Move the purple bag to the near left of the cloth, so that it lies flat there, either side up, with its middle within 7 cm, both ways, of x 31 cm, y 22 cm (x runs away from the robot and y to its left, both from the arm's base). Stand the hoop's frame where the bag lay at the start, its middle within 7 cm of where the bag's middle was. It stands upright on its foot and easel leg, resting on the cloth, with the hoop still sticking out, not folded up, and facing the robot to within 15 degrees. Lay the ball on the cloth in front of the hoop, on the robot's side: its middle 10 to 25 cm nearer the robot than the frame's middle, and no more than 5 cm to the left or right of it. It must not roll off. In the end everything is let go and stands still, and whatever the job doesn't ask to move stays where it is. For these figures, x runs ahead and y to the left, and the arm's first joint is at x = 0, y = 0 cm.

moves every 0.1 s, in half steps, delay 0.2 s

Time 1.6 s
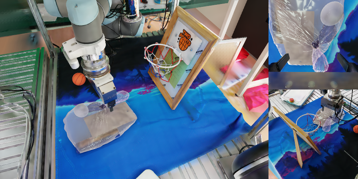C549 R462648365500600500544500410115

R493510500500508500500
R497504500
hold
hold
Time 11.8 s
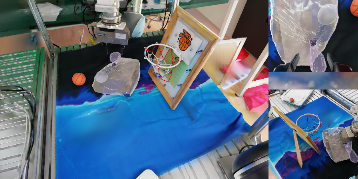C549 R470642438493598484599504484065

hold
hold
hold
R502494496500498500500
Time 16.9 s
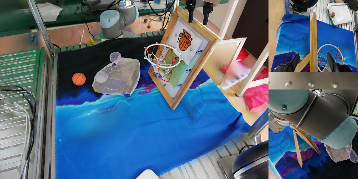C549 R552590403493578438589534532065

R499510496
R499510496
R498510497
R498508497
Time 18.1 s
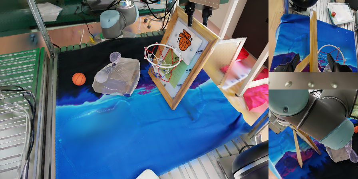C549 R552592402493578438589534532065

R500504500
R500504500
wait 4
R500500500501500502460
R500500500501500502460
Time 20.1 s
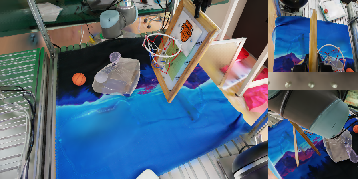C549 R551579402480578441593533513016

hold
hold
hold
hold
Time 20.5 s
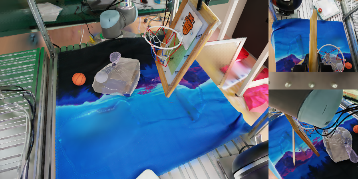C549 R551576401478578441594533508016

R494498492500504500490
R476498465502518499490
R450496427504536495490
R420496390504554495490
R389500366504568492490
R358506354502580493490
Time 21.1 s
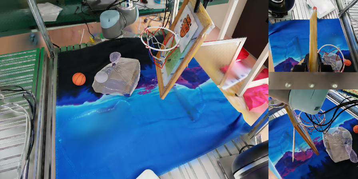C549 R544575391469579447595531491016

R325510351502590493490
R303518361502594496490
R284524375500596497490
R276530398497594500490
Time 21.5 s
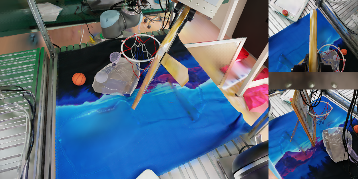C549 R514577365450581471578528444016

R279534426497588502490
R294534449498578504490
R323530471498566504490
R362526483500552503490
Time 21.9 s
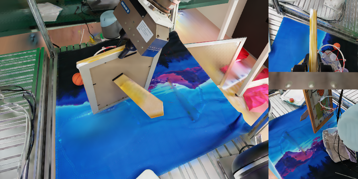C549 R474582349441581502535527410016

R414518495500532503490
R463510498500514500490
R491504502
hold
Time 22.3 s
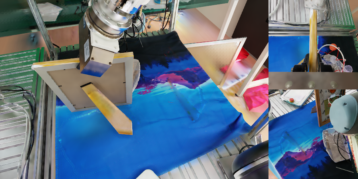C549 R456585347441580515512527405016

hold
hold
hold
hold
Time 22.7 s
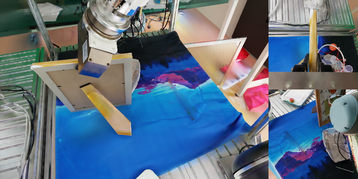C549 R456585347442580515512527404016

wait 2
R499502498
R499504498
R500506497
R500506497
R500504497501500502490
R500506497
R500508497
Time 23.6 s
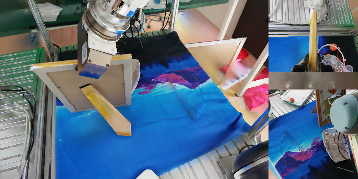C549 R455586347442580516512527404016

R502508496
R502508496
R502506496503500500490
R502506496
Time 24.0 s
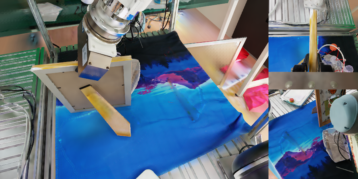C549 R455587347442580516512528405016

R502506496
R502508499
R502508496
R502508499
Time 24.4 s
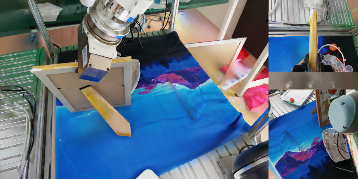C549 R455588346442579517512529405016

R502504496
R500508497
R502504496
R502508496
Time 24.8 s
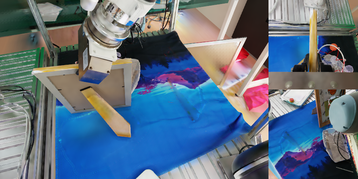C549 R455589346442579517512529405016

R502506496503500500490
R502508496
R500508497
R500508497
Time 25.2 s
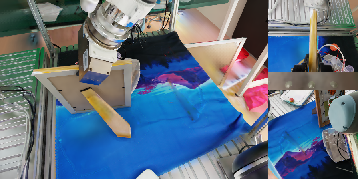C549 R455589345441579518512530405016

R502506499
R502504499
R500506497
R502504496
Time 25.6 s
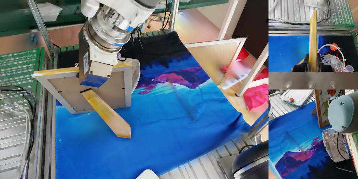C549 R455591345441579518512530405016

R502506496
R500508497503500500490
R502510496
R502508499
R502508499
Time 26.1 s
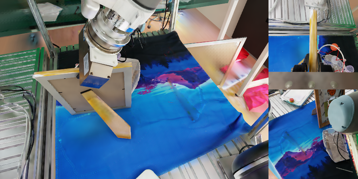C549 R455591345441579518512530405016

R502508499
R500500500
hold
hold
hold
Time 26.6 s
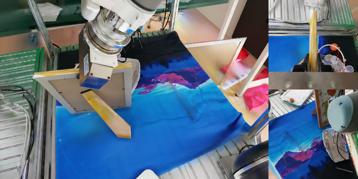C549 R455591345441579518512531406016

hold
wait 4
R500500500498500501540
R500500500498500501540
R500500500498500501540
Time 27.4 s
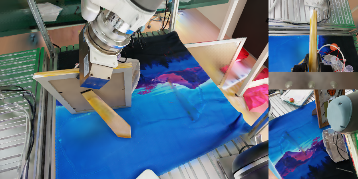C549 R455591344441579519512531406024

R503498500499500498540
R503498500499500498527
R503500500499500498512
R500498500
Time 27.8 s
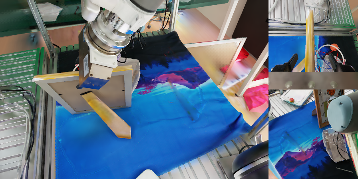C549 R456591345442579518512530405084

R498500501
hold
hold
R512468496490492500500
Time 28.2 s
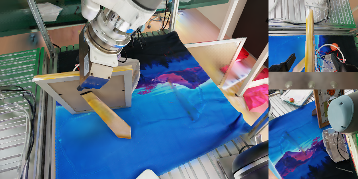C549 R456591345442579518512530405085

R527436492480484500500
R540410493473478500500
R542410493474478499500
R528444497484486499500
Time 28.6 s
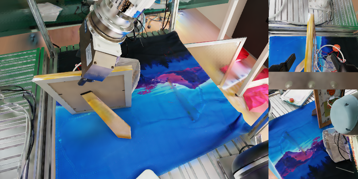C549 R460580343441580503521518404085

R513478498493494500500
hold
hold
hold
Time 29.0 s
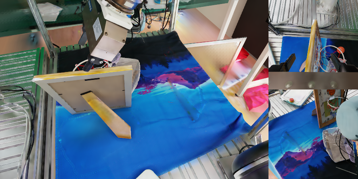C549 R463575343441580496525513404085

hold
R499500506502498499500
R493502518505496496500
R486504535511492492500
R476508555516488488500
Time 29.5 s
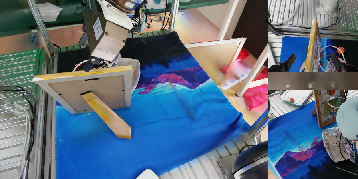C549 R463575344441581496526514404085

R474512575518482484500
R472518593521478482500
R473524608522474479500
R478532621522472476500
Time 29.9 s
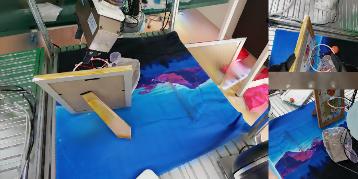C549 R458578359450587500539523411085

R484544632522468473500
R493552640521466472500
R503564643517464470500
R514572645514464469500
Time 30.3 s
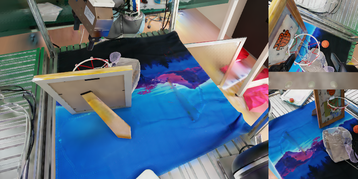C549 R455586383465594504560526425085

R523580640510464470500
R530582633508464471500
R534586622504464472500
R537586610501466474500
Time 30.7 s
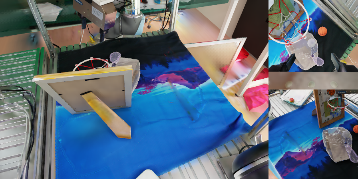C549 R460600409483598504580517442085

R539584596498470477500
R537576580498474481500
R533564560498478484500
R525548544497484490500
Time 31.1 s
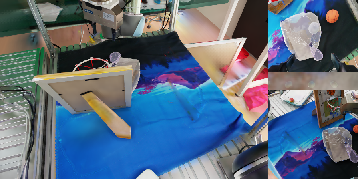C549 R466613425495600502590505457085

R516530525497492492500
R506514511
R501504502
hold
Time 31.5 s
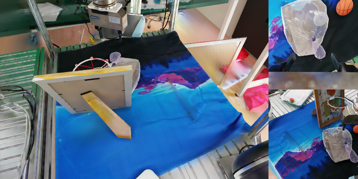C549 R469620431500600500593500464085

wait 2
R500520497
R498564491
R498618491
R500648497
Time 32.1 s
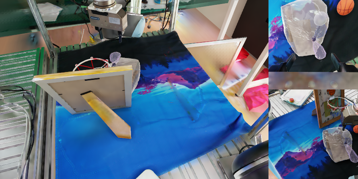C549 R469627430500600500593500464085

R502644506
R502604509
R502550506
R501514502
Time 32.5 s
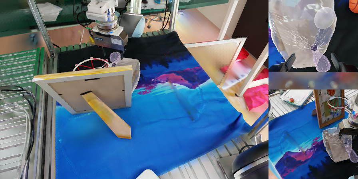C549 R469648430500600500593500464085

hold
hold
hold
R500506500500498500469
R500512500500498500468
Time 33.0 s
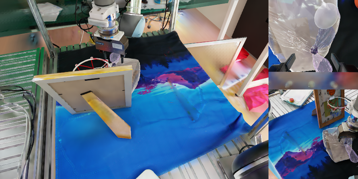C549 R469650430500600500593500464079

R498518501500498500482
R498516501
R498514501
R500512500
